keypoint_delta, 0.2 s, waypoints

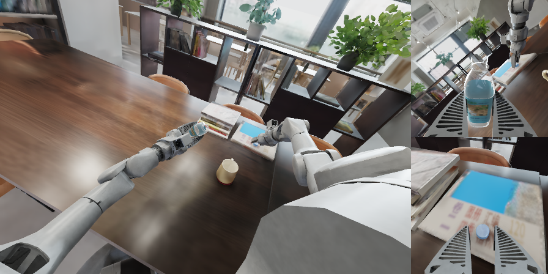R 475 597 794, 6 77 64, 100 -1 -9, 53. L 70 454 615, 58 4 81, 60 66 -46, 57. Base. Head -27 41. Camera 649, 15 61 78, 97 -23 0

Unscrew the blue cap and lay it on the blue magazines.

R499485493494499501503500500 L500500500476474519524527482 B500500500
